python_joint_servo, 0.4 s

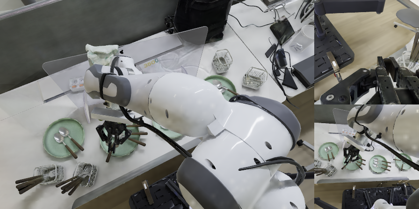R joints 13 7 2 -127 41 94 30, 333 266 279, -64 50 -59, 58 81 5, 15. Camera 138 173 1039, 34 -17 -92, -45 -89 0
arm.servo_j([0.226, 0.131, 0.039, -2.219, 0.710, 1.647, 0.520])
arm.gripper.move(0.015)

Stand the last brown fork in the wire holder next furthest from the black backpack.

arm.servo_j([0.257, 0.257, 0.089, -2.092, 0.880, 1.602, 0.661])
arm.gripper.move(0.000)
